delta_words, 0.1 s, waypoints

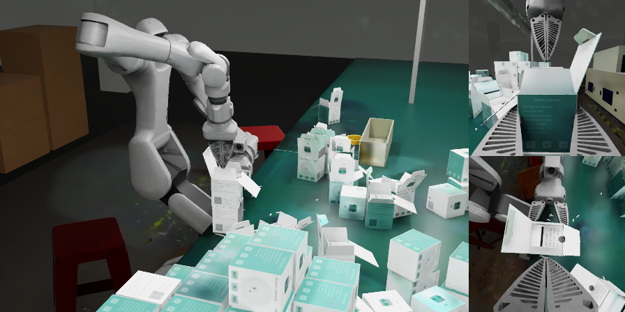R -35 602 1574, 5 95 30, 99 0 -15, 0. L -19 705 1652, -24 7 -97, -97 0 24, 100. Camera 861, 0 34 94, 100 0 0

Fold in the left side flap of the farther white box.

R right 1 down 26 away 14 tipaway 1 tipleft 4 L right 1 away 1 tipaway 0 close 4
